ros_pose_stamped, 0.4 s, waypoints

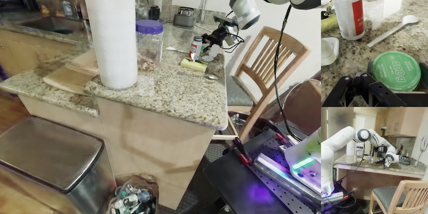R 675 -11 12, 2 90 -44, 100 -2 0, 71. Camera 33 631 329, 63 -41 -66, -49 -87 8
pose: {position: {x: 0.6749, y: -0.0113, z: 0.0124}, orientation: {x: -0.605, y: -0.593, z: -0.378, w: 0.373}}
gripper: {position: 0.0707}

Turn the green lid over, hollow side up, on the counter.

pose: {position: {x: 0.6749, y: -0.0157, z: 0.0546}, orientation: {x: -0.550, y: -0.646, z: -0.420, w: 0.321}}
gripper: {position: 0.0306}
